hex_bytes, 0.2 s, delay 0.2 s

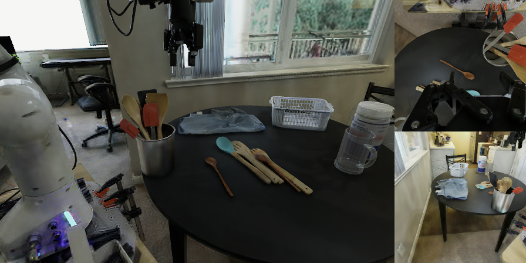R -47 113 642, -6 97 -22, -70 12 71, 78. Camera 503, -1 46 89, 100 2 0

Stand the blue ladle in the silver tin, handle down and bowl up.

70F7A48EA81F7F66CD552
